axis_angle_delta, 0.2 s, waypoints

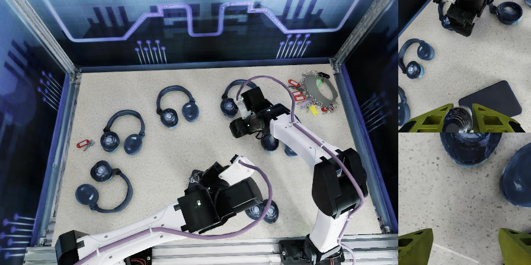R 428 -126 64, 32 16 -93, 39 -92 -3, 58. L 220 -19 230, 69 -17 -71, -58 -72 -39, 16. Camera 38 42 917, 40 0 -92, -4 -100 -1

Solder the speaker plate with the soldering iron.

right position: -3.0 -0.1 1.9; rotation: 0.76 -0.63 -0.17 3.0; gripper: 5.9
left position: -0.5 -0.1 1.8; rotation: 0.80 -0.28 0.53 2.2; gripper: 0.0
